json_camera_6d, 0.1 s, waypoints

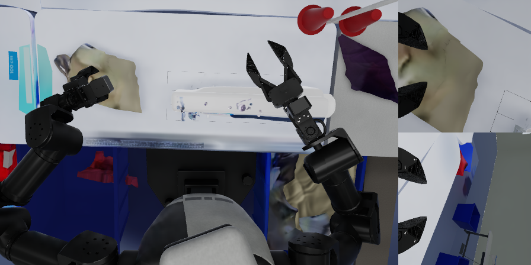R 160 -222 855, -46 -87 15, 85 -49 -19, 56. L -322 -171 1057, 18 -41 90, 38 87 32, 55. Camera 1176, 0 20 -98
{"right": {"position": [0.160, -0.222, 0.855], "rotation": [-0.239, -0.038, -0.970, 0.853, -0.486, -0.191], "gripper": 0.056}, "left": {"position": [-0.322, -0.171, 1.057], "rotation": [0.909, -0.278, -0.311, 0.375, 0.871, 0.318], "gripper": 0.055}}

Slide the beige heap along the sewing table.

{"right": {"position": [0.161, -0.222, 0.855], "rotation": [-0.240, -0.037, -0.970, 0.853, -0.485, -0.193], "gripper": 0.055}, "left": {"position": [-0.316, -0.179, 1.072], "rotation": [0.910, -0.276, -0.309, 0.371, 0.874, 0.314], "gripper": 0.055}}
